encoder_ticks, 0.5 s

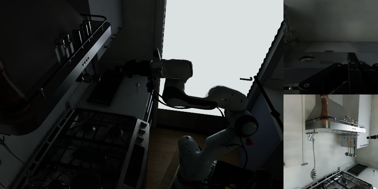R joints 42 -60 -24 -131 -30 159 7, 441 32 690, 93 35 -11, -35 94 0, 0. Camera -52 642 1205, 38 -65 -66, -86 -51 0
2525,1364,1769,562,1710,3852,2127,0

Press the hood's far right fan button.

2476,1547,1871,730,1727,3906,2232,0
